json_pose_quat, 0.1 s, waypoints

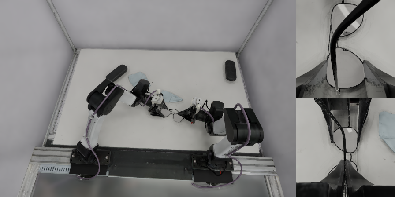R 241 -151 67, 34 93 -15, 94 -34 -3, 2. L 269 -71 18, -35 -91 -23, -93 36 0, 49. Camera -182 -12 960, 49 4 -87, 5 -100 -2
{"right": {"position": [0.241, -0.151, 0.067], "rotation": [0.380, -0.628, -0.428, -0.527], "gripper": 0.002}, "left": {"position": [0.269, -0.071, 0.018], "rotation": [0.510, 0.445, -0.647, 0.350], "gripper": 0.049}}

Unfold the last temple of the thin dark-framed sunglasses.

{"right": {"position": [0.240, -0.156, 0.069], "rotation": [0.378, -0.623, -0.425, -0.537], "gripper": 0.000}, "left": {"position": [0.269, -0.070, 0.013], "rotation": [0.504, 0.457, -0.646, 0.345], "gripper": 0.007}}
